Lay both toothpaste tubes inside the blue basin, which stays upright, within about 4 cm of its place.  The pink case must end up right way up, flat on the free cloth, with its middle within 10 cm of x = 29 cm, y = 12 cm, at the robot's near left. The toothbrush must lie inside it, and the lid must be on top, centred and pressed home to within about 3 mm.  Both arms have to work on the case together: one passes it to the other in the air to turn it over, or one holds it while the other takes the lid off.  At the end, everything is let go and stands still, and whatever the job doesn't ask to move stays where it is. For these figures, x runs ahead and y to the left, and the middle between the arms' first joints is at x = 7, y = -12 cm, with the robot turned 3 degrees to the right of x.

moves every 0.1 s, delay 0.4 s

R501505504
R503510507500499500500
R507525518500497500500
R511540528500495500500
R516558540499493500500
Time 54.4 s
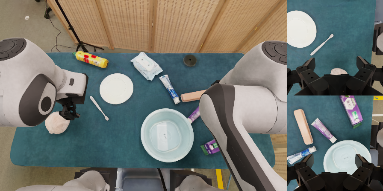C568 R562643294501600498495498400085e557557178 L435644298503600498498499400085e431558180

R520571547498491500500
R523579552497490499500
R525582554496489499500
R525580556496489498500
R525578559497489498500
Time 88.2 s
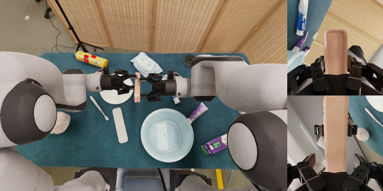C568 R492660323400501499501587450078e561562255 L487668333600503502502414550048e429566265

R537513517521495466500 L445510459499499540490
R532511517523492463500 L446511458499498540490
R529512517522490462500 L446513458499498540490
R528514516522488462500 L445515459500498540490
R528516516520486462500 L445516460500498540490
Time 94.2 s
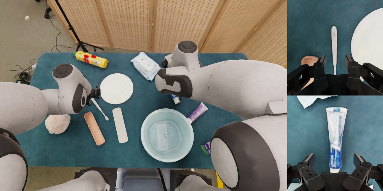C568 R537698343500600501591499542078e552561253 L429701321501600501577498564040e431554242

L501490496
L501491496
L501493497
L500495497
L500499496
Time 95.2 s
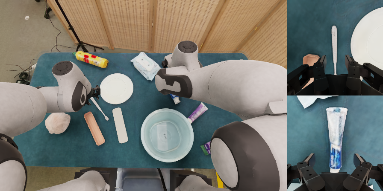C568 R537698343500600501591499542078e552561253 L429698320500600500577500564040e431553240

L501500503
L501500503
L501500503
L501500502
L501500502
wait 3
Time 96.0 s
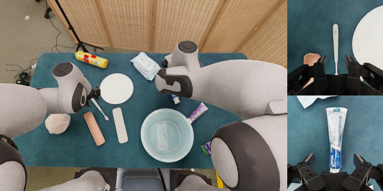C568 R537698343500600501591499542078e552561253 L430699319500600500577500564040e431553240

hold
R500503500500500500491 L500503500
R500505500500500500491 L500506500
R501513500500500500493 L500514500
R501521500 L500521499
R501531501 L500531499
R501539503 L500540500
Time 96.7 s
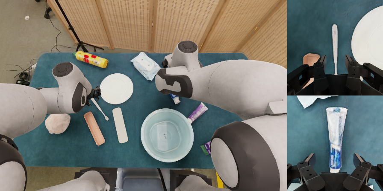C568 R537698343500600501591499542070e552562254 L430699320500600500577500563040e431553240

R501544505501501500500 L500545501
R501545505 L499547501
R501538506 L499541502
R500531508 L499533503
R500520509 L499523505
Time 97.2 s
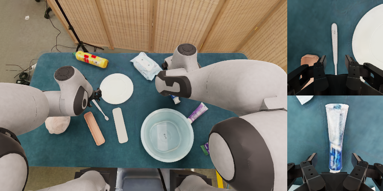C568 R537704342500600500591500542070e552564257 L430704319500600502578499562040e430555244

R500513510 L498515507
R500509510 L498511508
R500508509 L498509507
R500509508 L498510506
R500509507 L498510505
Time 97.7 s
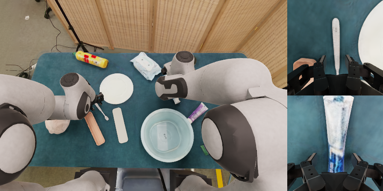C568 R537712341500600499591500542070e552567262 L431713317501600501578499562040e429558252

R501508505 L498510505
R501505503 L499509504
R501502502 L500506503
L500503502
R500497500
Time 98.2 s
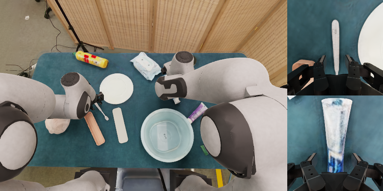C568 R537714343500600501591500541070e552568263 L430714319500600501578499563040e428559254

R499497499 L500497500
R499498498 L499497499
R499498498 L499497499
R499498498 L499497499
R499498498 L499497499
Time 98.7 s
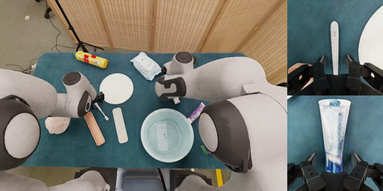C568 R538715344500600501591499541070e552570265 L430716319500600500577500563040e428561257

R499498498 L499497499
R500498498 L499497499
R500498498 L499497499
R501498498 L500498499
R501498498 L500498498
R501498498 L500498498
R501498498 L500498498
R500498498 L500498498
R500498498 L500498498
R500498497 L500498498
R500499497 L500498498
R500499498 L500498498
R500500499 L500498498
L500499497
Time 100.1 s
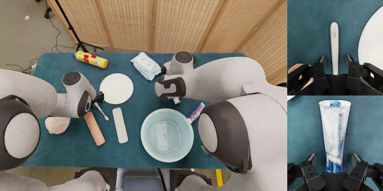C568 R537715344500600501591499541070e551569265 L430716320500600500577500564040e428560256

L500499498
hold
hold
hold
hold
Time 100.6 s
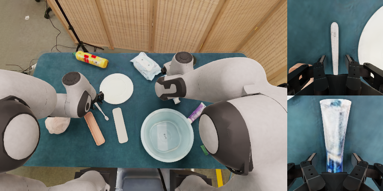C568 R537714343500600501591499541070e551569264 L430715319500600500577500564040e428560256

R500500500500500500476 L500500500500500500460
R500500500500500500476 L500500500500500500460
R500500500500500500477 L500500500500500500460
R500500500500500500492 L500500500500500500475
L500500500499500500489
L500501499499500500489
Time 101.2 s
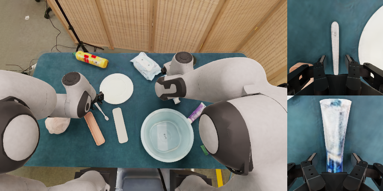C568 R537714343500600501591499541054e551569264 L430715319500600500577500564025e428560256

L500500500500500500489
L500500500
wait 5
R500501500500500500460
R500501500500500500460
R500501500500500500460 L500498500
R500501500500500500465 L500495500
R500496500500500500465 L500486500
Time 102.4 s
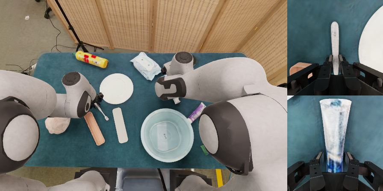C568 R537714343500600501591499541044e551569264 L430715319500600500577500564011e428560256

R500491500500500500465 L501477500
R500476500 L501466500
R500462500 L502458499
R500443501 L500459488500502499490
R499430501 L499463476500504499490
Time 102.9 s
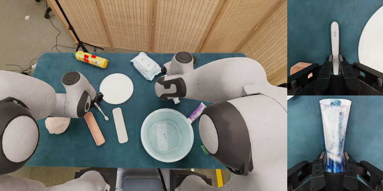C568 R537714343500600501591499541035e552568263 L429714319500600500577500564011e429559253

R498424498 L496475452500507499490
R498424495501501501490 L495485434501509499490
R496438479499506501490 L494494424501511500490
R495452464498510501490 L493498422502511500490
R492473440497515500490 L494505443503508500490
